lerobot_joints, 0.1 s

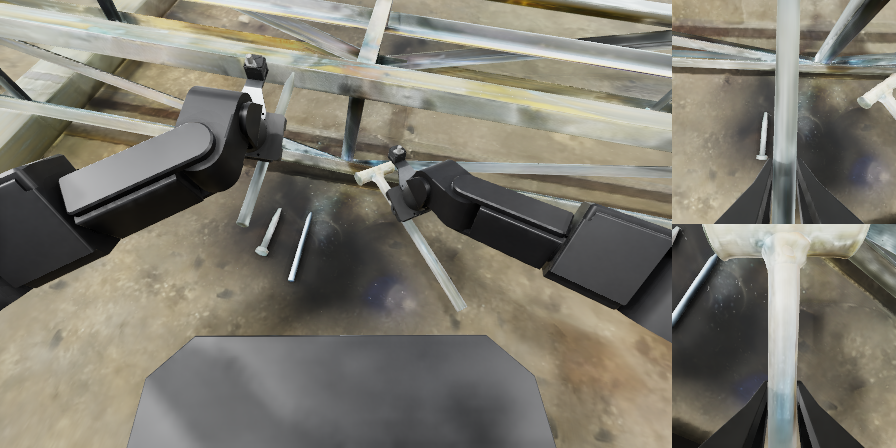R joints -38 29 69 -85 -53 -26 58, 569 -130 218, 30 14 -94, 42 -91 -1, 21. L joints 45 -32 -65 107 43 53 -70, 593 132 380, 55 -10 -83, -18 -98 0, 18. Torso joints 326. Base. Camera 218 23 764, 50 -2 -87, -1 -100 2
{"right_j1.pos": -38.5, "right_j2.pos": 29.5, "right_j3.pos": 69.0, "right_j4.pos": -85.2, "right_j5.pos": -53.1, "right_j6.pos": -26.3, "right_j7.pos": 57.9, "right_grip.pos": 21, "left_j1.pos": 45.2, "left_j2.pos": -31.6, "left_j3.pos": -64.6, "left_j4.pos": 106.6, "left_j5.pos": 42.7, "left_j6.pos": 52.5, "left_j7.pos": -70.2, "left_grip.pos": 18, "t1.pos": 326.1, "forward.pos": 0.0, "left.pos": 0.0, "turn_left.pos": 0.0}

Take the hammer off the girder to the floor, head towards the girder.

{"right_j1.pos": -34.9, "right_j2.pos": 23.8, "right_j3.pos": 67.2, "right_j4.pos": -79.2, "right_j5.pos": -52.2, "right_j6.pos": -35.1, "right_j7.pos": 54.8, "right_grip.pos": 0, "left_j1.pos": 42.6, "left_j2.pos": -30.6, "left_j3.pos": -67.0, "left_j4.pos": 106.1, "left_j5.pos": 42.5, "left_j6.pos": 52.7, "left_j7.pos": -66.1, "left_grip.pos": 0, "t1.pos": 326.1, "forward.pos": 0.0, "left.pos": 0.0, "turn_left.pos": 0.0}
